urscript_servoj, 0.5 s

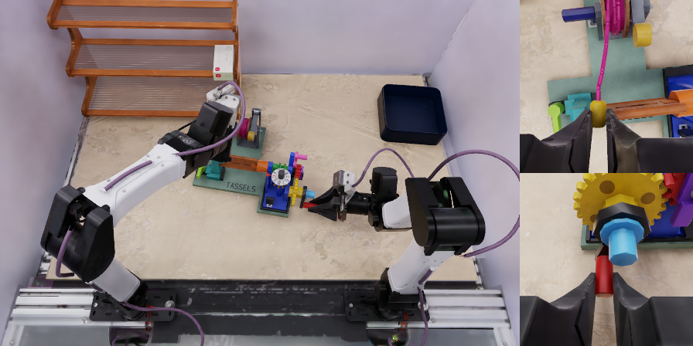R joints 1 99 20 38 -75 -39, 254 -142 45, 18 97 -17, 98 -18 -1, 15. L joints -34 91 69 -24 -13 -12, 367 94 155, 68 -20 -70, -28 -96 0, 14. Camera -154 12 966, 48 -1 -88, 0 -100 1
servoj([0.0166, 1.7289, 0.3551, 0.6708, -1.3078, -0.6863]) # right
rq_move(212) # right
servoj([-0.5933, 1.5944, 1.2129, -0.4110, -0.2263, -0.2081]) # left
rq_move(216) # left

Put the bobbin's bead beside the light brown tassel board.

servoj([0.0166, 1.7289, 0.3551, 0.6708, -1.3086, -0.6863]) # right
rq_move(255) # right
servoj([-0.6164, 1.4988, 1.1145, -0.3922, -0.2261, -0.2068]) # left
rq_move(255) # left
